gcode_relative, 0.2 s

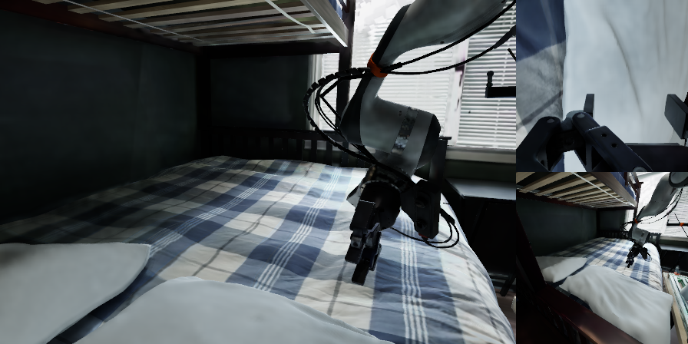R 412 -96 175, 19 80 -57, 14 55 82, 66. Camera 384 426 454, 36 -91 -21, -93 -37 0

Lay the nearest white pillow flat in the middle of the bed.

G91 G1 X-0.2 Y0.1 Z-14.8 A1.9 B0.0 C0.3 S66.3
